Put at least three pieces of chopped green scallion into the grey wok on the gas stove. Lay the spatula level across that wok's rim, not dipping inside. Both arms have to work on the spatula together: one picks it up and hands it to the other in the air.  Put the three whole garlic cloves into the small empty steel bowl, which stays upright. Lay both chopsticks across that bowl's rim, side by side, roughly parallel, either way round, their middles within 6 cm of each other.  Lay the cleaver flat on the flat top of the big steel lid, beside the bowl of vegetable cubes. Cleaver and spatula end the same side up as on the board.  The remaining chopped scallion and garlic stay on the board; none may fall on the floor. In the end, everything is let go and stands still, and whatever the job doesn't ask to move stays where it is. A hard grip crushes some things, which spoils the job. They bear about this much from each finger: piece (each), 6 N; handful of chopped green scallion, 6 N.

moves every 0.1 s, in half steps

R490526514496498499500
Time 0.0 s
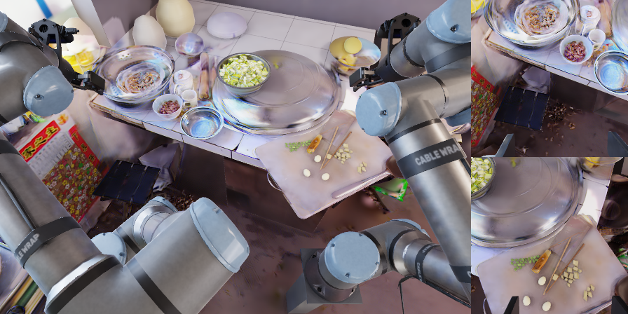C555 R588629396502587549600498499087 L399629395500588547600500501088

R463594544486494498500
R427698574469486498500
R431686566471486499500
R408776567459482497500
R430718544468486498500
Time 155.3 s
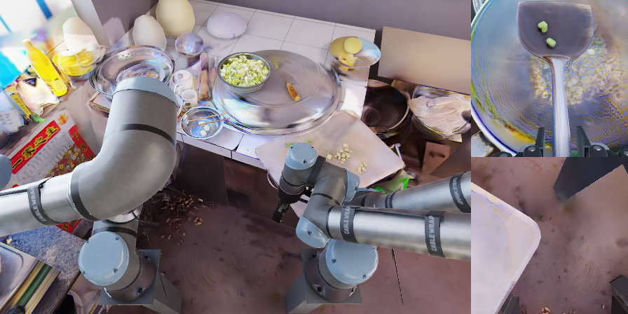C555 R539729352497600494448493415087 L322674301475589463457524587034

L513496491463506422490
L508484492459510421490
L502472494453516421490
L491458496449520420490
L479448501446526424490
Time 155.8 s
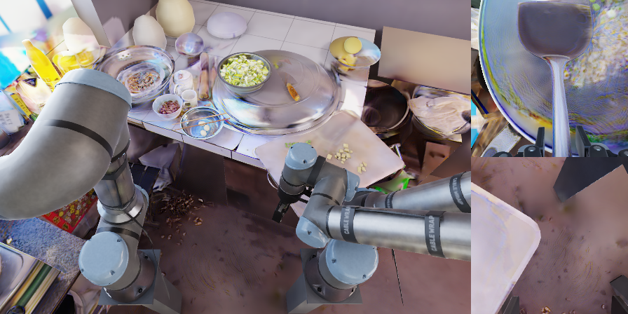C555 R539729352497600494448493415087 L323673300506584447475553581034

L467440506445530425490
L453436512444534429490
L443434520445536434490
L433436526448538439490
L427440532451540444490
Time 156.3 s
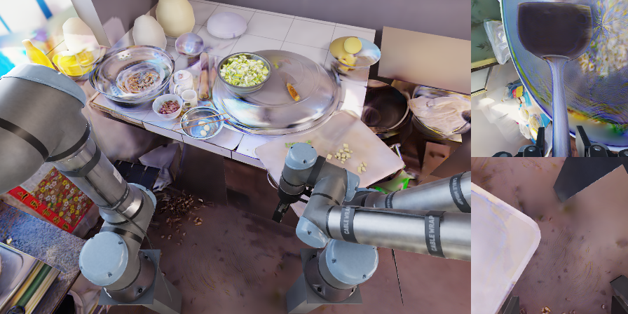C555 R539729352497600494448493415087 L316663302523557421516578561034

L426446538456538449490
L428454539462536455490
L434462538469532463490
L444472533475526471490
L458480526481520478490
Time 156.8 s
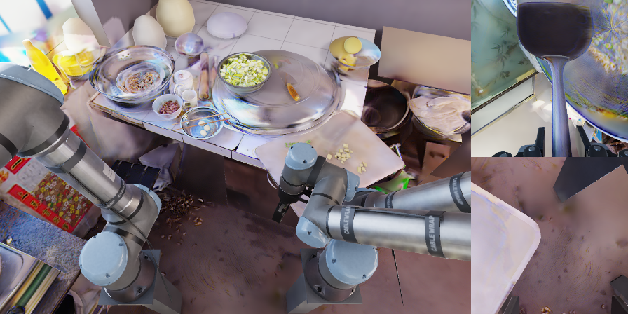C555 R539729352497600494448493415087 L306656307518535408544581540034

L473488518489512487490
L483494510494508492490
L491496504
L496498501
hold
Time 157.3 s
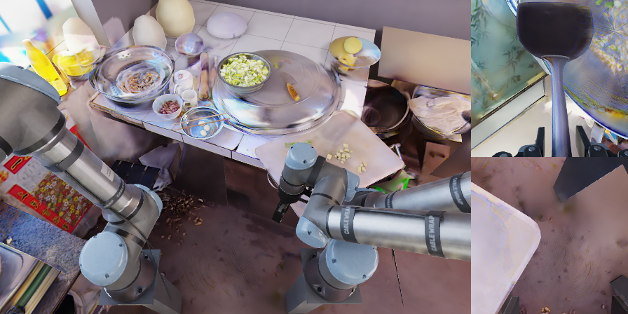C555 R539729352497600494448493415087 L304655309516531406549580535034

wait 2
L501502498499498502490
L505506495502494507490
L513512489507488512490
L522520481513482522490
L530526473521476530490
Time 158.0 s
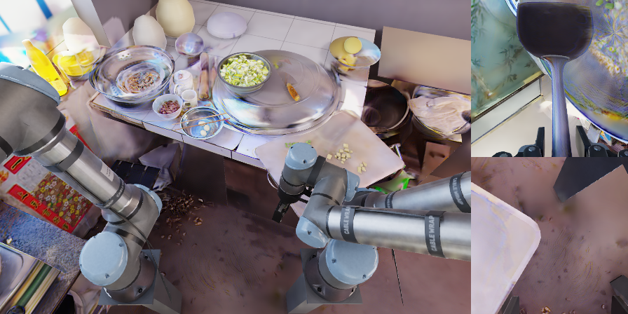C555 R539729352497600494448493415087 L305657308518534408544581538034

L535534468527470540490
L538542467533466548490
L538548467537462555490
L533552467541458563490
L527554470544458568490
